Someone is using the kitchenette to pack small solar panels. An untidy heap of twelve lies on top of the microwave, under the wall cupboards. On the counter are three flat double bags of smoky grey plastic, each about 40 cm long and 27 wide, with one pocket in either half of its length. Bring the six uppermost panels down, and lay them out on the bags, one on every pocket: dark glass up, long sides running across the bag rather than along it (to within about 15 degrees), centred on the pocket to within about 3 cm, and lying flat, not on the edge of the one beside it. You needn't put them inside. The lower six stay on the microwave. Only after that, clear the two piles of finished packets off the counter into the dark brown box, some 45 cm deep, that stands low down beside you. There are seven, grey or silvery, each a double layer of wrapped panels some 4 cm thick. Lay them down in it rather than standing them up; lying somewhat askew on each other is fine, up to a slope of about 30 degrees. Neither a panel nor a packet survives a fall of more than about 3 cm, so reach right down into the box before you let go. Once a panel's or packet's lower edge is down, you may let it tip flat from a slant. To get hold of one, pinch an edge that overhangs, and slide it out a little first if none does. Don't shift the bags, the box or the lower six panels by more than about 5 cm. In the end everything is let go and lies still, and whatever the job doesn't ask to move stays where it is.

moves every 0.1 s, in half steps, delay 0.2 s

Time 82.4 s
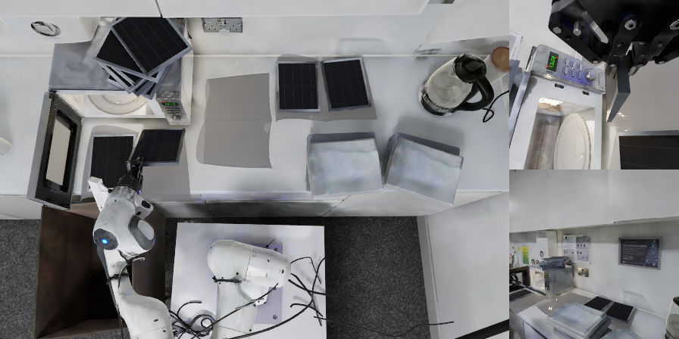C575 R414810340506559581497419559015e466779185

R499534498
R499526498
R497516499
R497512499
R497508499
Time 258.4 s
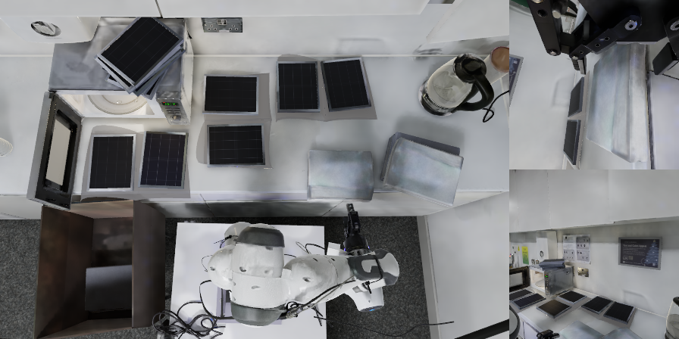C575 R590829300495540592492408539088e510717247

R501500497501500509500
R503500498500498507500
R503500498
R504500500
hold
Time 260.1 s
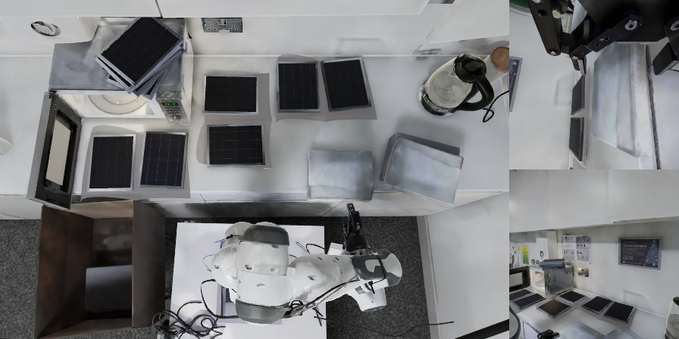C575 R589828301491536593498407536088e515717249

R525596506545504500500
R529602505545504500500
R529590524537504499492
R525578544528504497492
R520554558516504495485
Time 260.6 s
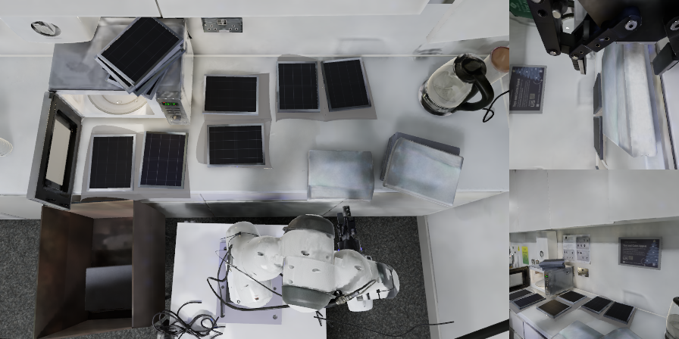C575 R589838303491509599502400509087e541725254

R516530563507504493490
R513512560503504493493
R511504559500504493500
R509504549497504492500
R506508541496504493500
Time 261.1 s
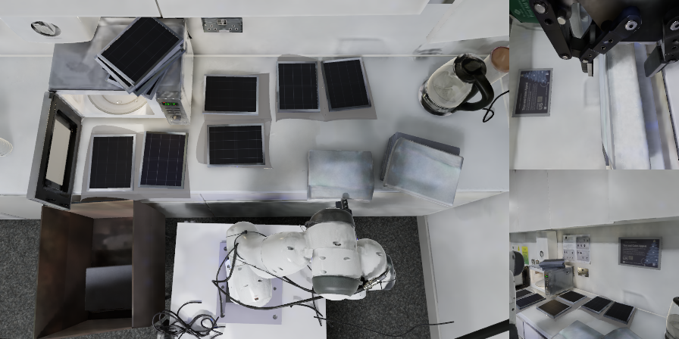C575 R590845313492498600503400498070e556735259

R507510526494504494500
R508512516494506494500
R508514509493506493500
R508514509493506493500
R507514507493506493500
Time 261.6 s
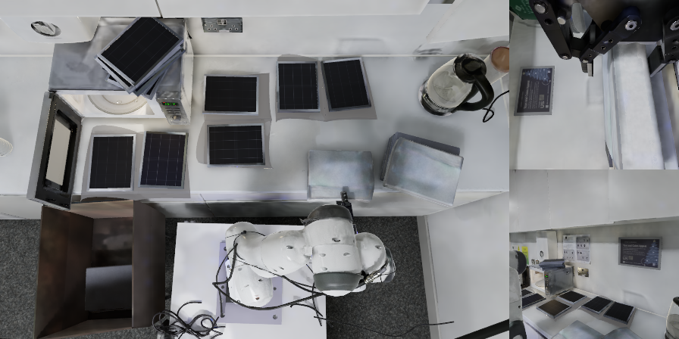C575 R590844318491496600503400496070e556735262

R507514507493506493500
R504512507494504494460
R499508506495502496460
R497502502497502499460
R497500499497502499460
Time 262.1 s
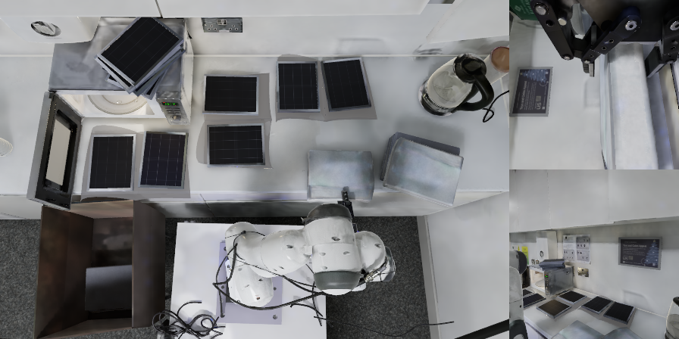C575 R591846319493499600501400499062e556735262

R498496497500502500460
R498498497500502500460
R498498497500500500460
R498498497500500500460
R498498497
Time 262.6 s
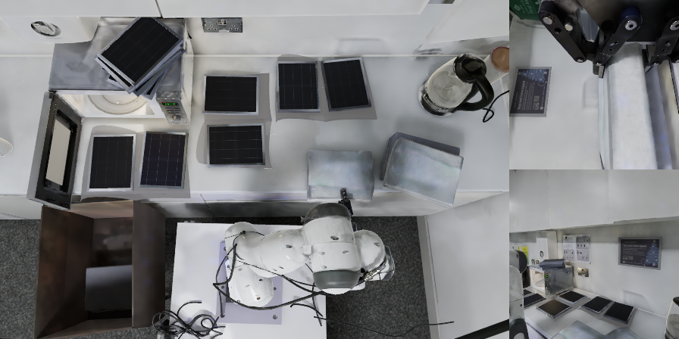C575 R591846320493499600500400499044e555734263

R498498497
R498498497
hold
R496484498
R494470499
R483450499
R474432500
R462412503
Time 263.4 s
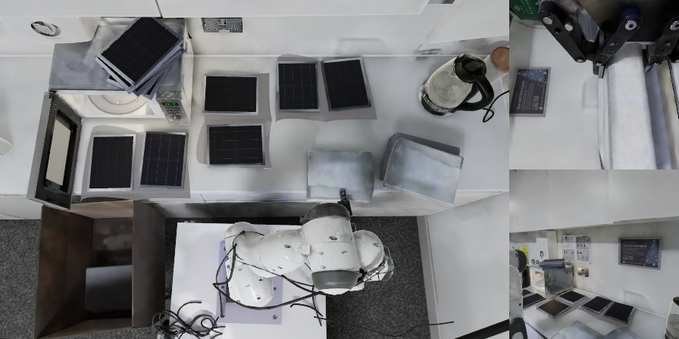C575 R590846319494500600500400500044e553733262

R451394504506496501490
R438388522508486502490
R429388537509476504490
R435400540509474504490
R427402545507468503490
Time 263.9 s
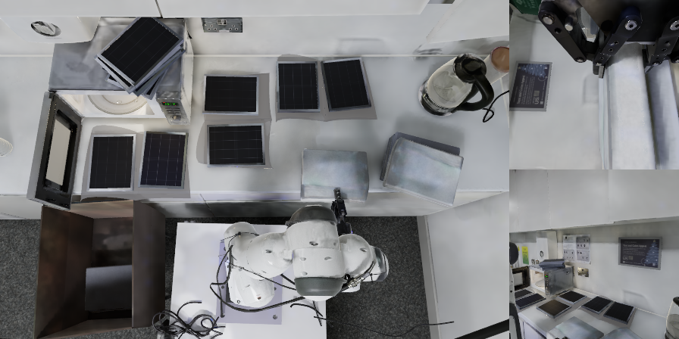C575 R583839319492504600499400504044e542726259

R419400548504464502490
R410394548502460503490
R405386547501458502490
R401382542500458500490
R400382536498460501490
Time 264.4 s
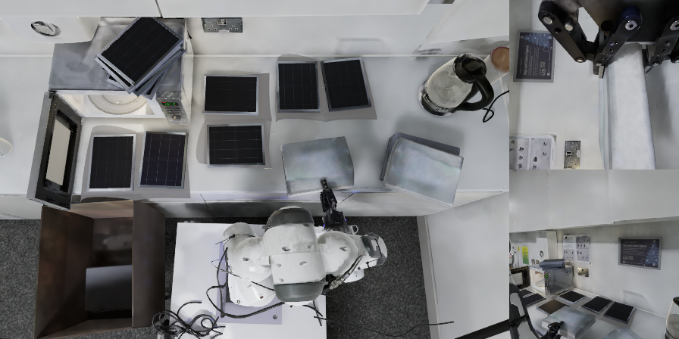C575 R568828326472505596498400505044e528720257

R400382529497460499490
R398384525494462499490
R397386519494462499490
R395386516493462497490
R392386512493462497490
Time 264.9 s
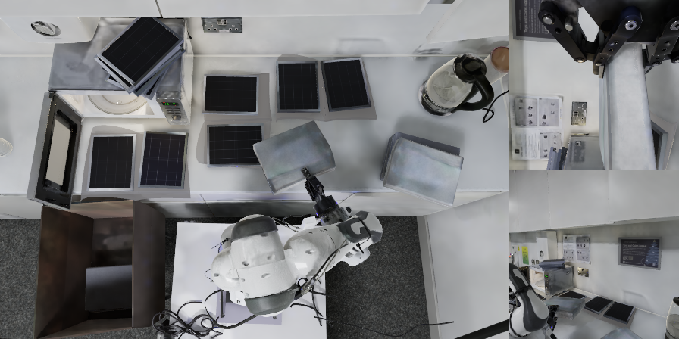C575 R549815332449510586494400508044e509717252

R390384509493462497490
R387384504493462497490
R385386500493462497490
R418406497496472500490
R451426497499484503490
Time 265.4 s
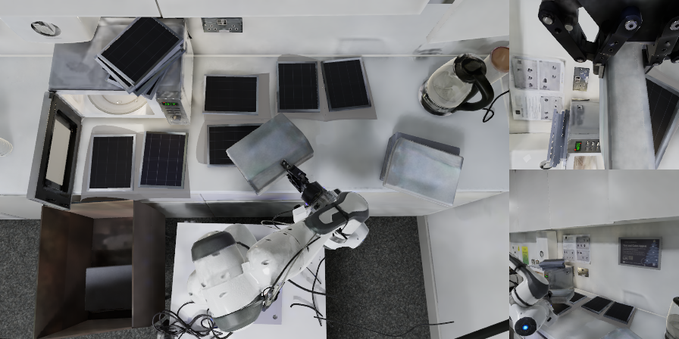C575 R530803334432519571486402513044e490718244

R479444496501492506490
R493452500503496508490
R498456501502496511490
R502454503502496511490
R502456503503496508490
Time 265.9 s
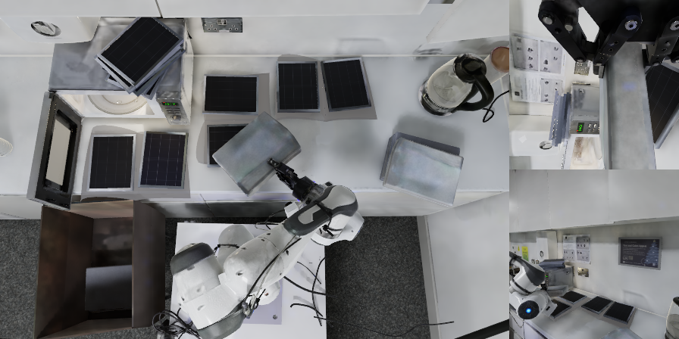C575 R521798333428523565482403514044e481721238

R505462504504496507490
R507472503
R505486504
R503496505
R503502505
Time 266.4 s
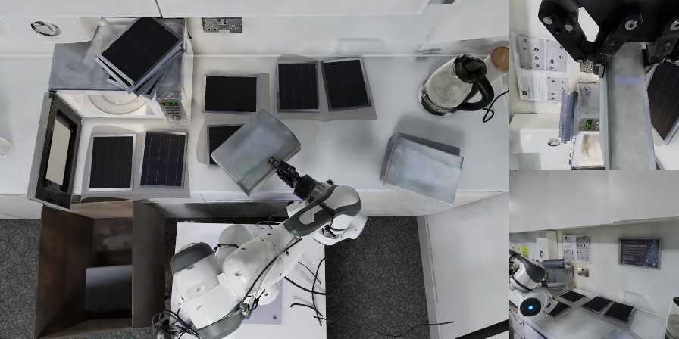C575 R521792333426520564484402513044e481721239

R500504504
R500504504
R499504503
hold
hold
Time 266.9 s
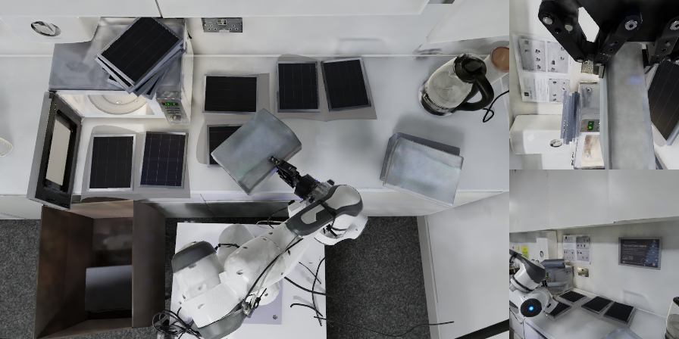C575 R522792333425519564486402513044e481721239

hold
hold
R497500499e496502498
R489502505498494497490e501500497
R476504508497488495490e509498495
R459506514493478493490e517496494
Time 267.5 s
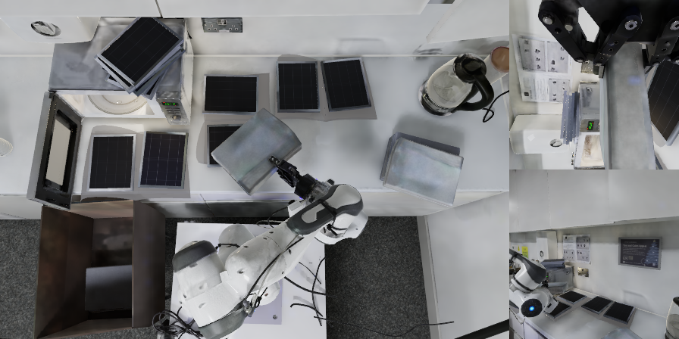C575 R522792334425519564486402513044e482721240

R443508519489468490490e531494493
R427514522485458488490e542490495
R415520522481450484490e553488498
R404524524478444480490e560486505
R394526523478440476490e563486511
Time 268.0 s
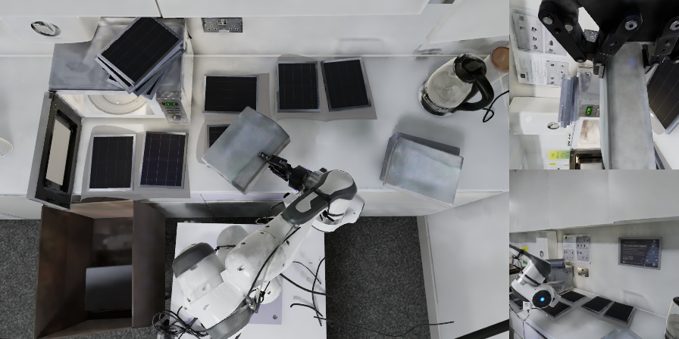C575 R512792337417523551480403512044e484720239

R384526522478434471490e564486519
R373526519480430468490e565486528
R363526514482426464490e561486538
R353526509486424462490e556488545
R343526501492422460490e548490555
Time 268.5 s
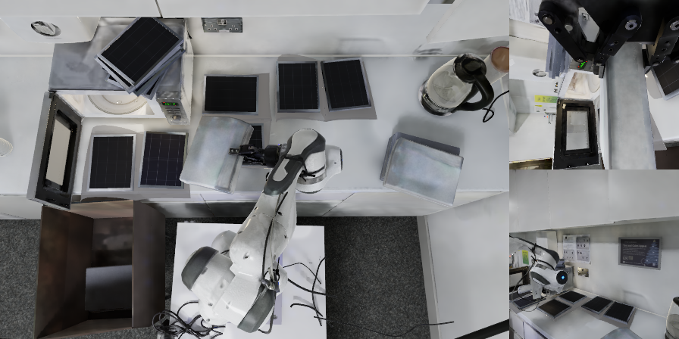C575 R488794339408538511463408508044e494718241

R333524493496420460490e538492561
R326522481503418458490e527494566
R319520466508418460490e514496569
R313518453513418464490e503498569
R311514438518420465490e490500567
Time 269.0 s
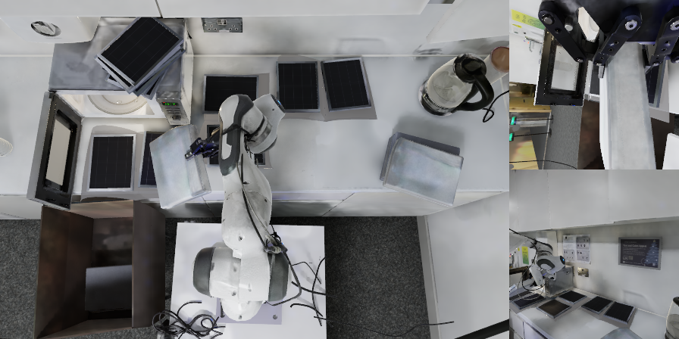C575 R454797335425555464446417486044e500716248

R311512422523420469490e478502563
R313510406525422473490e467504558
R318508392529424478490e459506551
R327504379530428484490e451508542
R337502370530432488490e447510533
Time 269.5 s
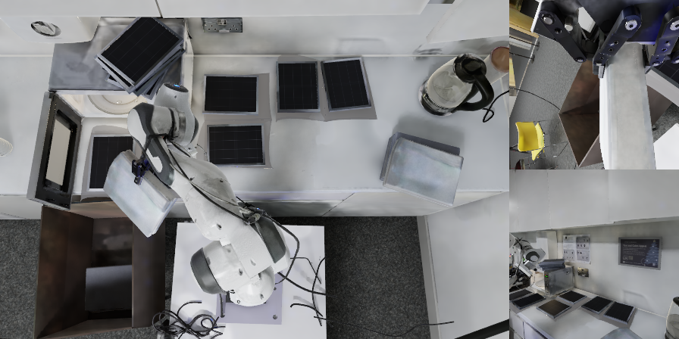C575 R417799315463569438452429449044e498717258

R350500364531436493490e445510525
R364498360531440497490e447512516
R380496363531446500490e448512511
R393496369528452504490e451512504
R408494378525458506490e453512501
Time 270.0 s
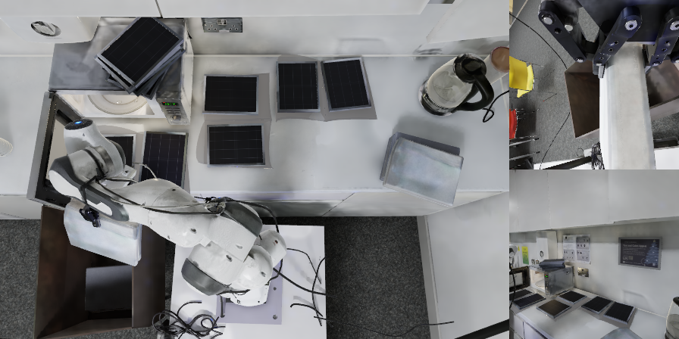C575 R389798283496578438478439424044e489718262

R420494394523464507490e458510497
R433494414521470508490e465510496
R443496439519478507490e469508496
R454496467516488507490e478506495
R464498494514494508490e486504497
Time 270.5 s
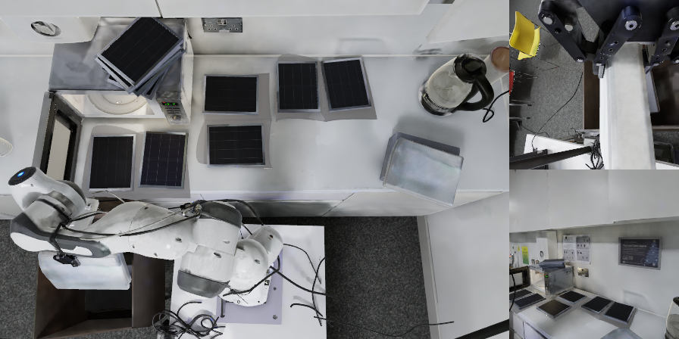C575 R377798257512583446501445416044e482720261

R470498512514500508490
R474498519513500506490
R476496517511502507490
R477496512511500507490
R479496511511500507490
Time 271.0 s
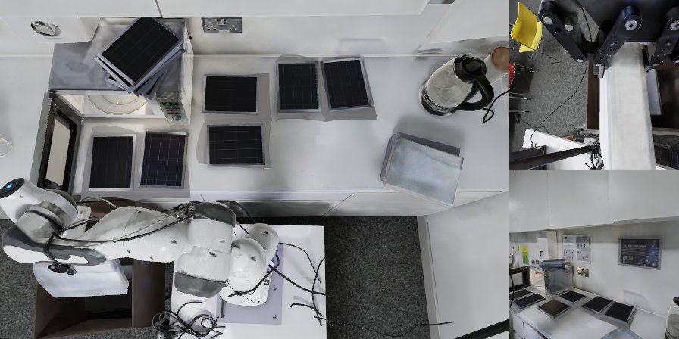C575 R374798253514584447504446416044e480720261

R481496507511500507490
R486496504508500505490
R494498501
hold
hold
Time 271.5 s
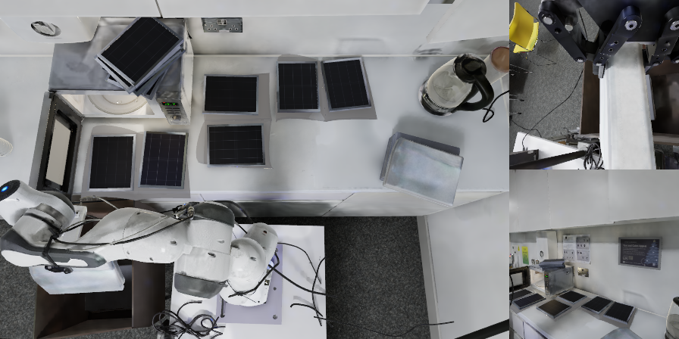C575 R372797254511587451507451413044e480720261

hold
hold
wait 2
R487512475
R472524454
R458536432502502499490
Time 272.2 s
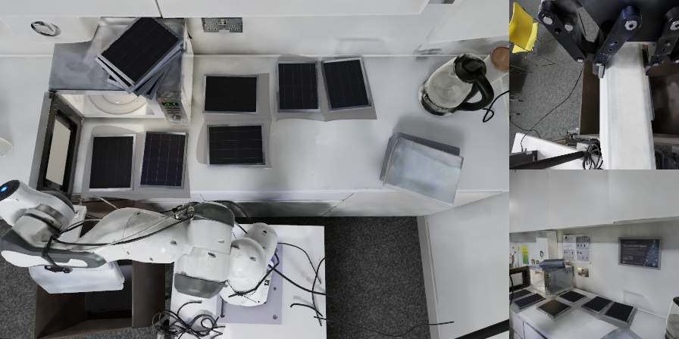C575 R371797254511587452506451413044e479720261

R466532441
R462534439
R459532441
R451534436
R460524450
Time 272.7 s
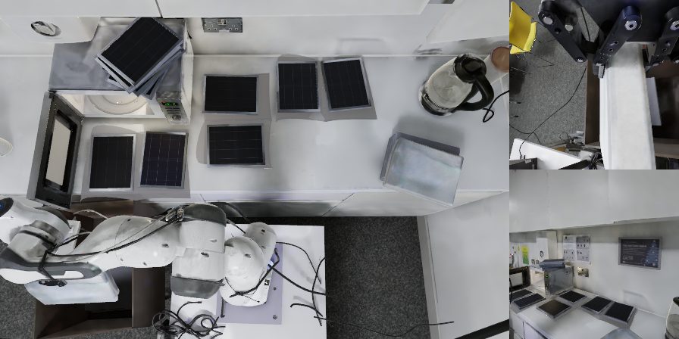C575 R366803244511587453505452413044e476722260

R469542461
R476560473500500500490
R479576478
R488590481
R498600485
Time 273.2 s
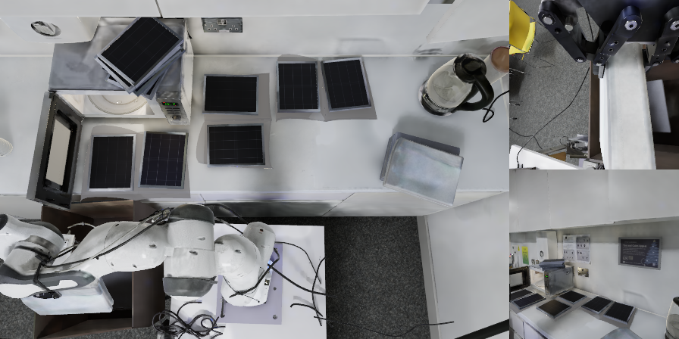C575 R359810236510588453505452412044e470724261

R504586488
R508586490
R509586492
R511576491
R511582491499494503490
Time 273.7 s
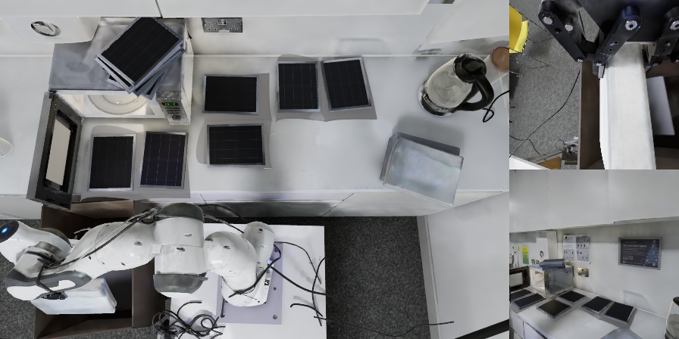C575 R357827234510588453502452412044e463728262

R513586490499494503490
R513576490499494503490
R513582490499494503490
R513586490499492503490
R514576492499492503490
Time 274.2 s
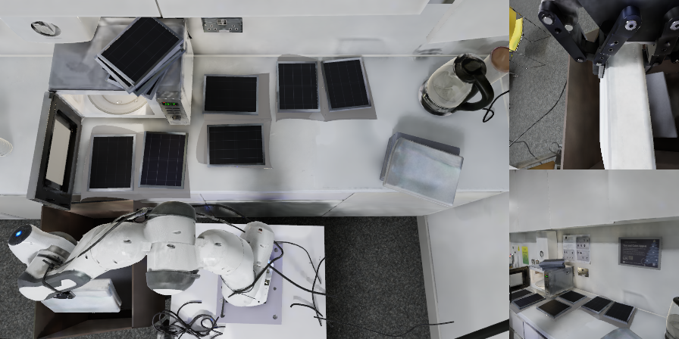C575 R357842233510588453502453412044e458731264

R515582491499492503490
R515586491499492503490
R515576491499494503490
R515582491500494500490
R515586491500492500490
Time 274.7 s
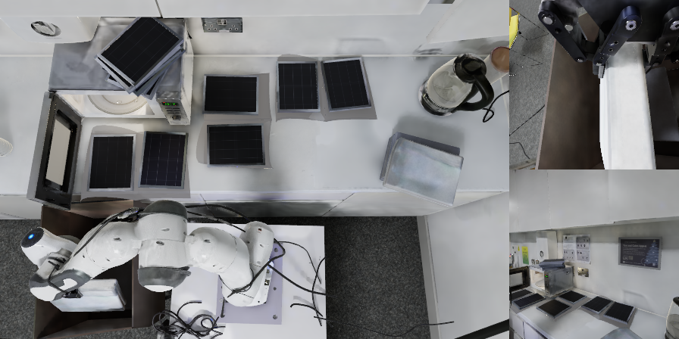C575 R357857233509588453502453412044e452736265

R514576492500492500490
R513582490499492503490
R511586491499492503490
R510576489499492503490
R511580484498492501490
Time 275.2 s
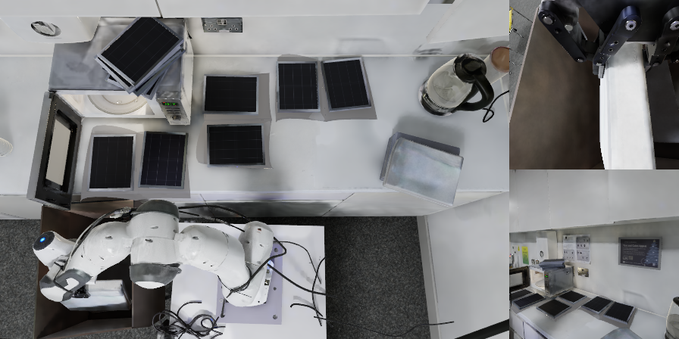C575 R358873232509588453502453412044e446743267

R510582478498492501490
R506572475498492501490
R505568481498492501490
R505564485498492501490
R505554492498492501490
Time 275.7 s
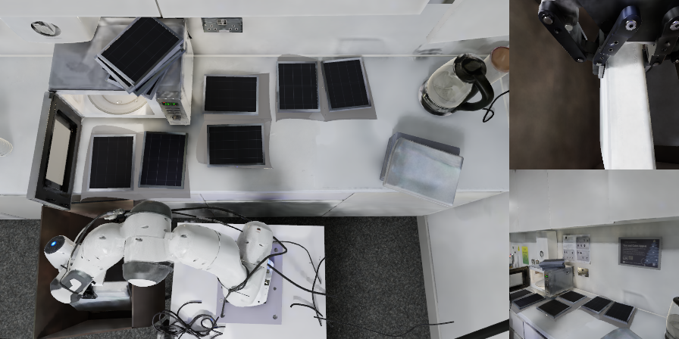C575 R359888230509588453502453412044e439751267

R506548494498492501490
R507534496499492503490
R506522494499492503490
R509512492498492501519
R512510493498492501520
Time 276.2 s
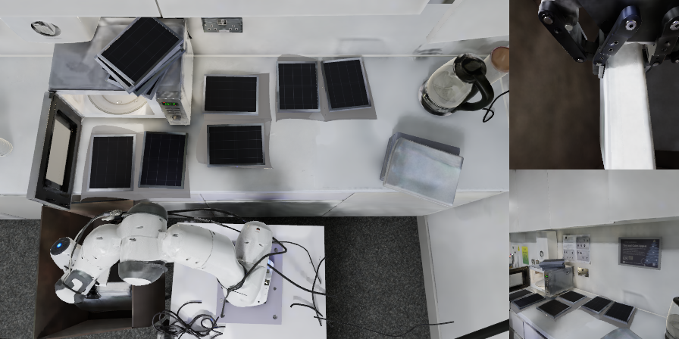C575 R358897229509588453501453412044e435757268

R515510493498492501520
R519512493498492501512
R522526510498490501513
R523538526499490498510
R521554538499492498517
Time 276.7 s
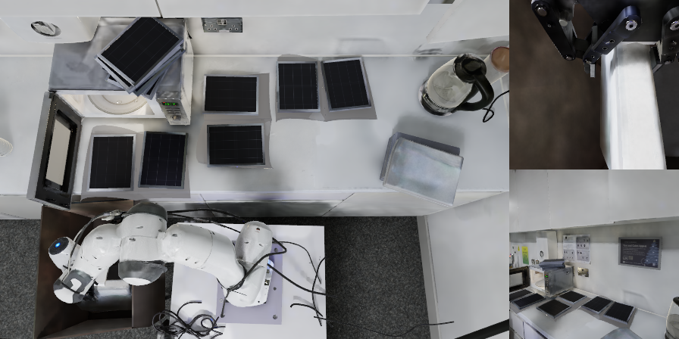C575 R356897229508588453502453412065e435758268

R522566543497492499509
R522578540496492498514
R521584538496492498505
R521590527496490498500
R519594516497490499500
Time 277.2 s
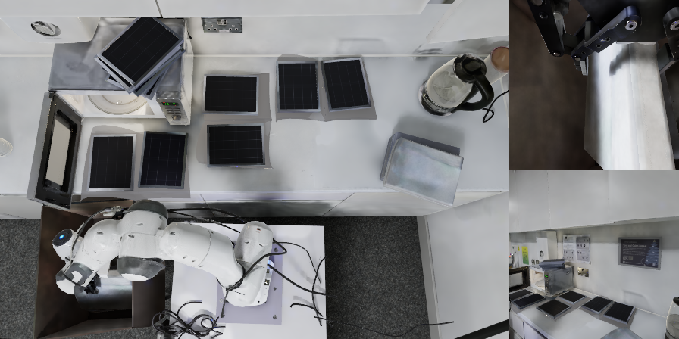C575 R356903238508589454502454411086e433762270

R520598497496490500500
R519600481496492500500
R522580460494492499500
R524556448494492499500
R521534447494490499500
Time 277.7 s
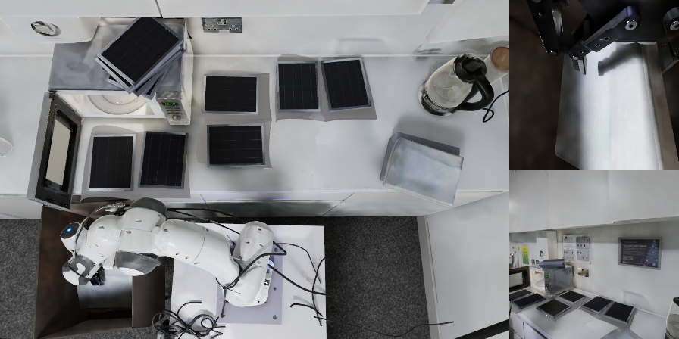C575 R356916245508589455502454411088e430771273

R519518451496490500500
R520508471496492500500
R520502490497492499500
R522494505496494498500
R523484511496492498500
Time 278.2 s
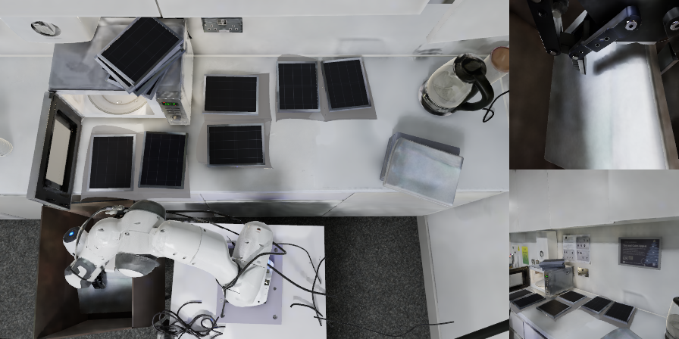C575 R356920241508589454503454411088e428775272

R529462513495492496500
R535444511495492496500
R541416505495502496500
R549396496497512495500
R559380489496522493500
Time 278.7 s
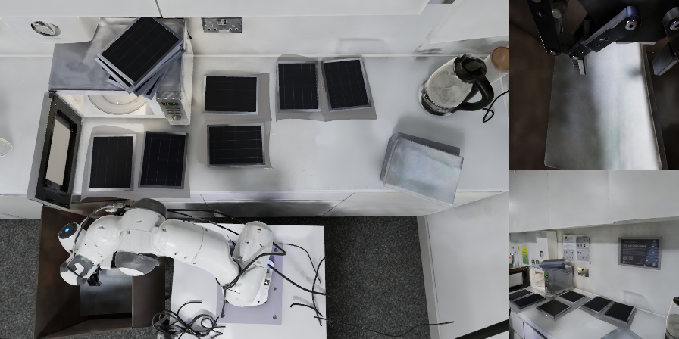C575 R352914244506589454503454411088e430771273

R568374489495526491500
R577374492497528492500
R584378500497530492500
R591384507500532493500
R594388512500532493500
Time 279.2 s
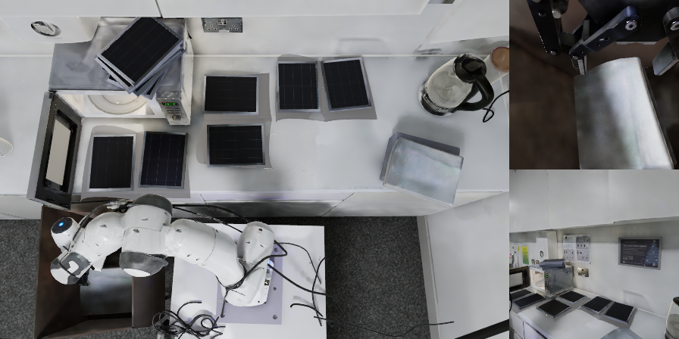C575 R351891245498588452489452413088e439754273

R600394521501534494500
R606398526501534494500
R613404534501534494500
R617410538503532493500
R625418543503532493500
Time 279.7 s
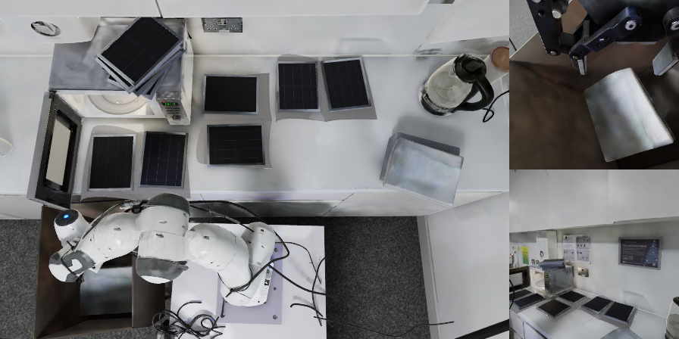C575 R357867249488587453470451418088e455735269

R632424543503532493500
R614454528500522493500
R593482513500512493500
R571506501499504491500
R556522496499500491500
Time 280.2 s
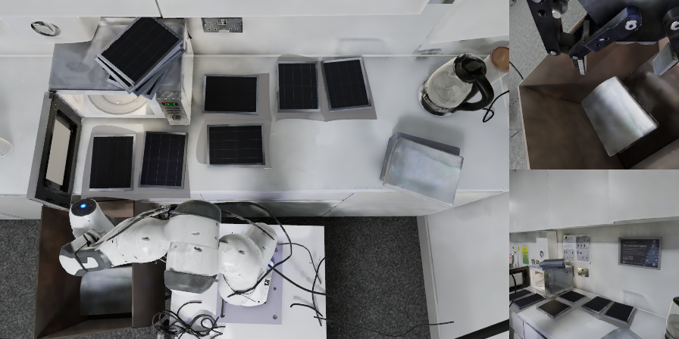C575 R369850257479588457455452424088e473723263

R549526496497500492500
R545526496497498492500
R536520497499498494500
R522510498
R511500498
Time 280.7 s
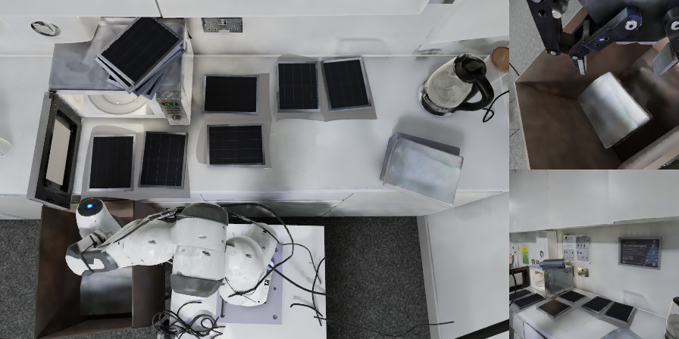C575 R375851257481588457453454425088e477721261

R503496498
R499496498
hold
hold
hold
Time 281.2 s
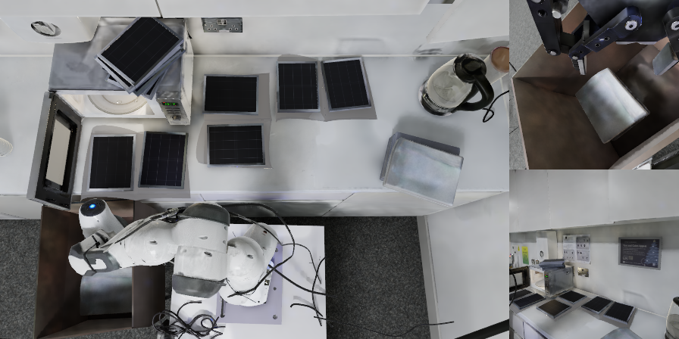C575 R377851257482589457452454425088e478721261

hold
hold
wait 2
R523480519500510500500
R549456538500518500500
R573436554500526500500
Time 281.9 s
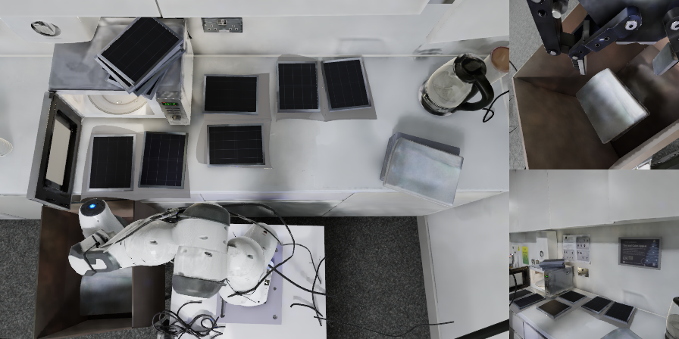C575 R377851257482589457453454425088e479721260

R591422564502530499500
R593424560503530501500
R592432554503528498500
R577446542502524499500
R575454541502522499500
